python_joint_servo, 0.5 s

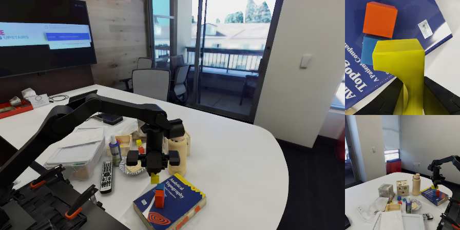R joints -33 142 118 -72 -1 111, 382 -241 171, -8 6 -99, -58 81 10, 10. Camera 6 -543 644, 78 45 -43, 49 -87 -1
arm.servo_j([-0.569, 2.470, 2.054, -1.254, -0.014, 1.946])
arm.gripper.move(0.010)

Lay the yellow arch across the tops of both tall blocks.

arm.servo_j([-0.642, 2.546, 2.107, -1.260, -0.012, 2.109])
arm.gripper.move(0.000)
